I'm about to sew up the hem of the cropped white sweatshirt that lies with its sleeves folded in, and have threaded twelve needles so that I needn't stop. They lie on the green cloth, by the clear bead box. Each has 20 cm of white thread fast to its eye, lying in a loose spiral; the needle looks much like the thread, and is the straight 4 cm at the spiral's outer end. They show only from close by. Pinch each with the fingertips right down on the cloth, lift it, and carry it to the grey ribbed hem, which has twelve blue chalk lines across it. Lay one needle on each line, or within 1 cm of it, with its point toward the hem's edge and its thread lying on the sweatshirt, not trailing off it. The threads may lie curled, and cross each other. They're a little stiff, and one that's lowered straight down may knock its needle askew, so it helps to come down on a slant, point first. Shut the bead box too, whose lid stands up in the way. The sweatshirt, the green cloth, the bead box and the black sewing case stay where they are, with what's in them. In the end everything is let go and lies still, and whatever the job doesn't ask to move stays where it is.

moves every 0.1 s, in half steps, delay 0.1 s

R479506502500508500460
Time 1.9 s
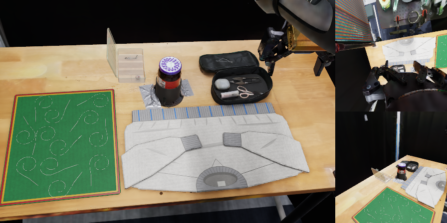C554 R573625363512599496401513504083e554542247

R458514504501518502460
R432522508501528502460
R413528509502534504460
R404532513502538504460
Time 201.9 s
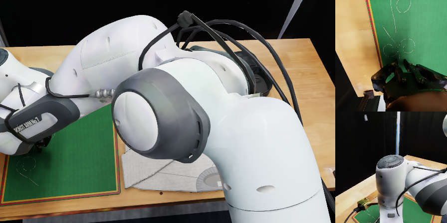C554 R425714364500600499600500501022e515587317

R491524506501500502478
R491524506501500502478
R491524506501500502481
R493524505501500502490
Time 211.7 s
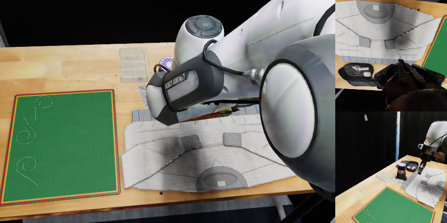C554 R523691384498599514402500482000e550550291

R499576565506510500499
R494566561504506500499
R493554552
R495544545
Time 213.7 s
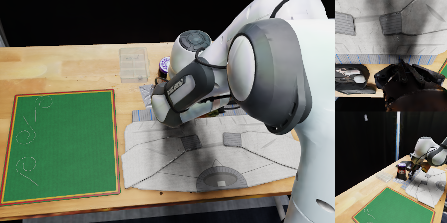C554 R522711401498598517401500487000e550566313

R503500497
R502500495
R502498495
R500498496
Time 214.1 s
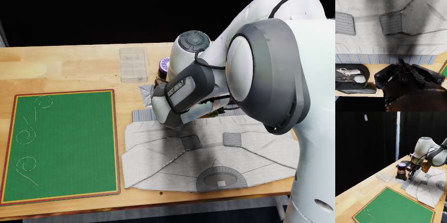C554 R523712401498598518401501487000e549567314

R500498496
R500498496500502500519
R500498496500502500518
R500498496500500500516
R501496497500500500507
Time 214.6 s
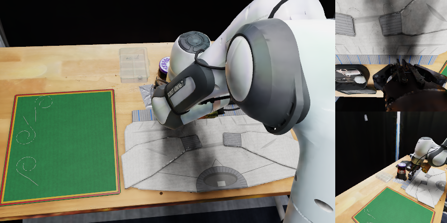C554 R523712400498598518401500488015e549566313

R498474494499498498500
R494452490
R476434477495488498500
R456426462490480497500
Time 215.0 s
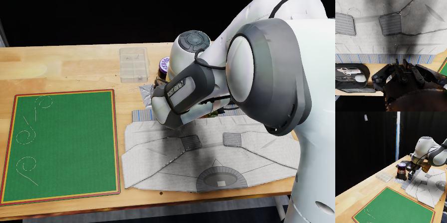C554 R522710400498598519401501487019e549565312

R441424451486474497500
R438428448484470498500
R440432447484468498500
R442434448484468498500
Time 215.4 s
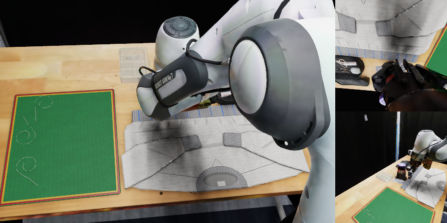C554 R512700396498599515403502476019e548560306

R444436447484468498500
R442436448483468496500
R437436452485464495500
R433438456486460497500
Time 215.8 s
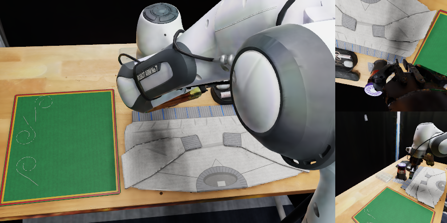C554 R503692389499600509408502461019e546556300

R428446467486454497500
R425454474488448496500
R427468484488444498500
R428478493489442500500
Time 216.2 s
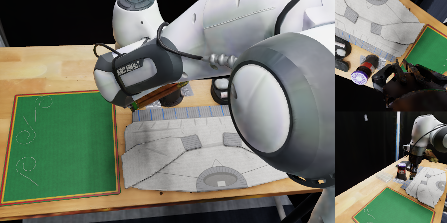C554 R492685383501600505419503441019e544554297

R432490502491442499500
R433498510491440499500
R435508516493440499500
R437514519493440499500
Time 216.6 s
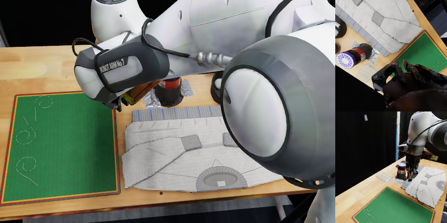C554 R483682382501600504439504421019e542555298

R437518521494440500500
R438518523492440501500
R439518525492440501500
R437516526494438500500
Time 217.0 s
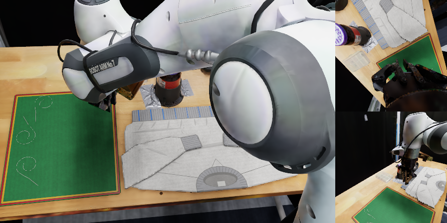C554 R476685383501600503464503407019e541558303

R437516526494438500500
R436516524494440500500
R437516526494440500500
R437516526494440500500
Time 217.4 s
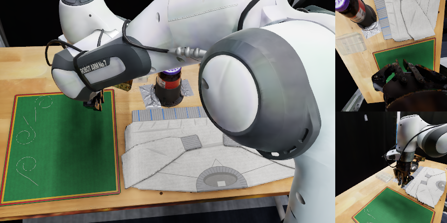C554 R468687385501600503493503400019e539563308

R437518526494440500500
R437518526494440502500
R437518526494440502500
R437518526494440500500
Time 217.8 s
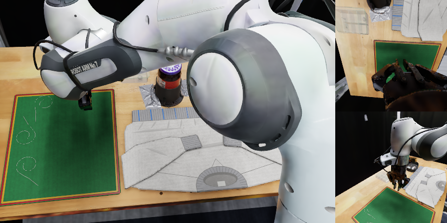C554 R460690387501600503522503402019e536568313

R439518525494440500500
R436518524494440500500
R438520523494442502500
R438520523494442502500
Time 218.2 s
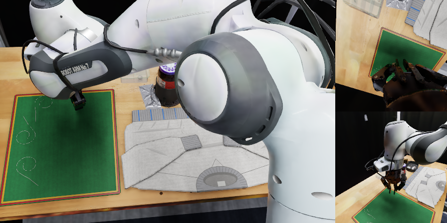C554 R452692389501600503550503413019e533574317

R440520522494442500500
R440520522494442500500
R440522522494442500500
R440524522492440501500
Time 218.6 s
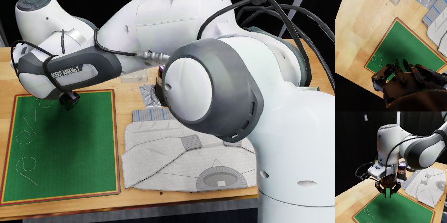C554 R444695390501600503572502431019e530581320

R442526522493440503500
R441526520493442503500
R443528519494442502500
R445528518494442500500
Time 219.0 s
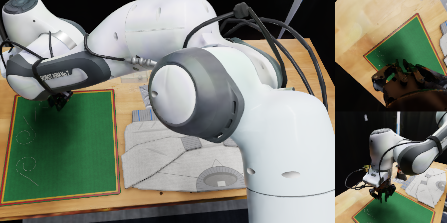C554 R437699391500600503590501455019e525588323

R444528516494442500500
R444528516492444501500
R444530516493444503500
R447530517493444503500
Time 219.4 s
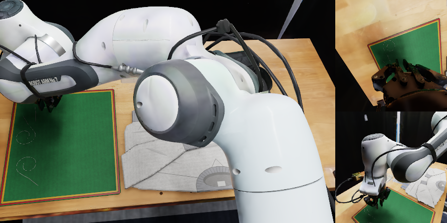C554 R429702391501600503599500483019e520595324

R462524518493460503500
R470526517494468500500
R476526516494474500500
R477526514494476500500
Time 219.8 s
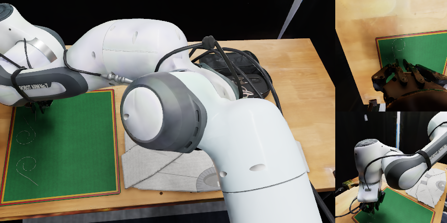C554 R423706392500600503600500505019e516602324

R481524512493478503500
R486520512493484503500
R490520513493488503500
R494520511494490500500
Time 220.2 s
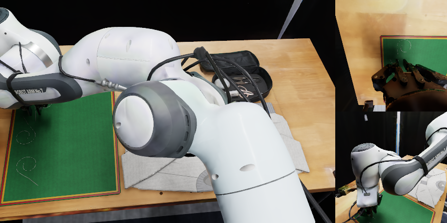C554 R420709392500600503599500514019e513607324

R493520509494490500500
R494520507494492500500
R497514508494494500500
R499510509494496500500
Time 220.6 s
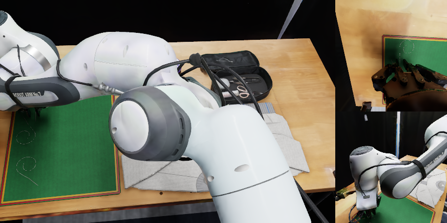C554 R419711392500600503598499518019e512609323

R502506510494498502500
R505504511494498502500
R506504510494498502500
R506504509494498502500
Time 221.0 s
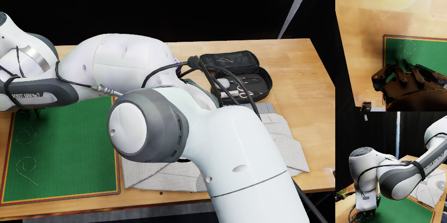C554 R418711392500600503598499519019e511610323

R505504507494500500500
R503504503494500502500
hold
hold
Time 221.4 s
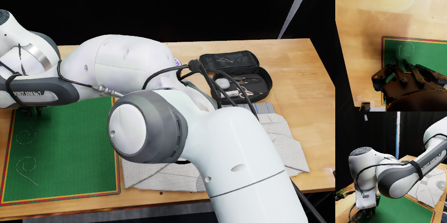C554 R419712394500600501598500520019e511612323

R498498496
R498498496
R498498494
R500498496
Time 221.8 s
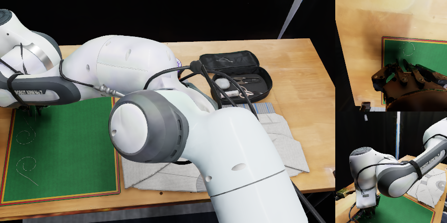C554 R419712394499600500598501520019e511613324

hold
hold
hold
hold
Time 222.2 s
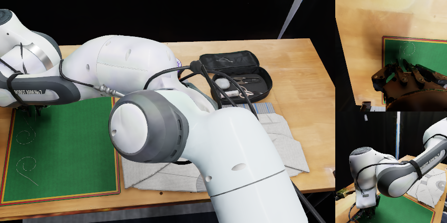C554 R419712393499600500598501520019e511613324

R501506497
R500512496
R500518496
R501524497
R499526498
R498528501
R499526503
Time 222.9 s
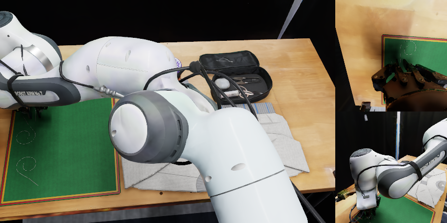C554 R419714392499600499598501520019e511613324

R498526501
R498526501502500499481
R498526501502500499481
R498526501502500499484
R498526501502500499494
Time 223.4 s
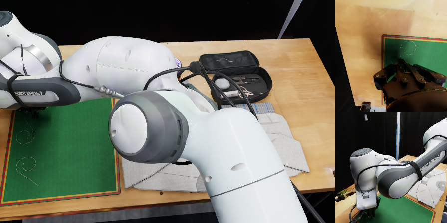C554 R419713392499600499598501520003e511613324

R501526502
R501526502
R501526502
R501526502
R501526502
R501526502
R501526502
R501508502
R501490502
R501454502502510499500
R501418502502520499500
R509374501502536499500
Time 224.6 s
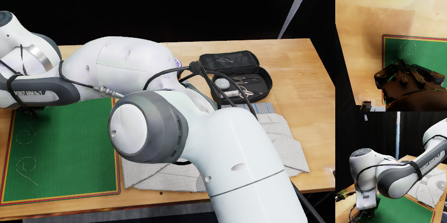C554 R418712392499600499598502518000e511612323

R518342497501546497500
R542332485500552496500
R561336475500556496500
R583352466501558493500
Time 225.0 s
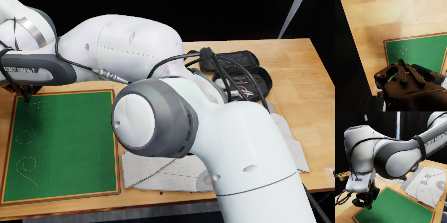C554 R418692394497600499600503498000e514602322

R597364458501558493500
R600382455501554493500
R598394454501550493500
R587410458501542493500
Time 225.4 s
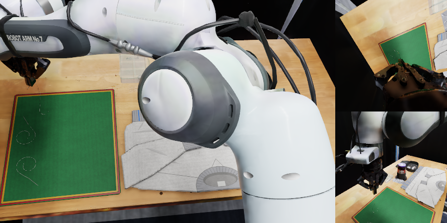C554 R427672391496600499596503471000e523584319

R575422461503536492500
R560440467504530494500
R549452471504524494500
R536470477504518494500
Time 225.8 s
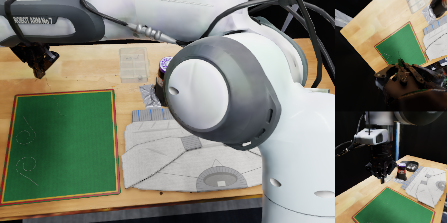C554 R436662387498600499590502456000e529573315

R526482483503512497500
R519488488503508497500
R516490491504506498500
R512490493504506498500
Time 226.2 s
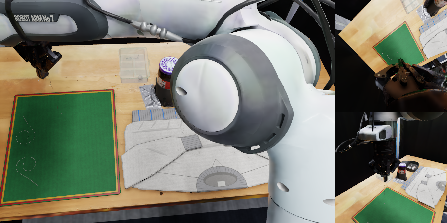C554 R438660386499600499588501453000e531570312

R510488494504506498500
R509488494
R506490498
R502494499
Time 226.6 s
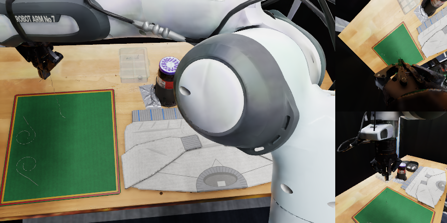C554 R439659385500600499587500451000e532569312

hold
R497502503
R497504503
R497504503
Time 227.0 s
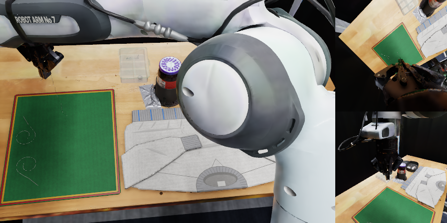C554 R440658385500600500587500450000e532568311

R497502503
R497502503
R496502502
R496502502
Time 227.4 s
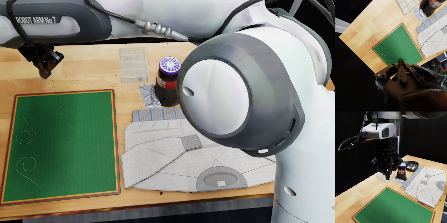C554 R440658385500600501587501450000e532568311

R496502502
R496502502
R496502502
R496502502
R496502502
R496502502
R496500502
R497500503
R497498503
R497498503
R517498495500512500500
R538500487500526500500
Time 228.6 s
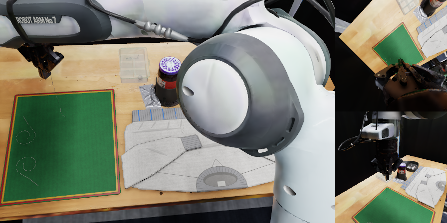C554 R440659385499600500586501450000e532568311

R562500477500540500500
R585498465500550500500
R601494457501554497500
R610492451502558495500
